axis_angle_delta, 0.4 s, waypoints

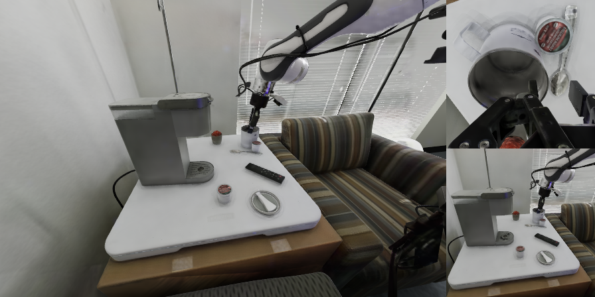R 781 -104 111, 14 15 -98, -64 77 3, 40. Camera 393 409 375, 65 -57 -50, -67 -75 -2

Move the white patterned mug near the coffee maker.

position: 0.4 -0.3 -2.3; rotation: -0.67 -0.68 0.31 1.8; gripper: 4.0
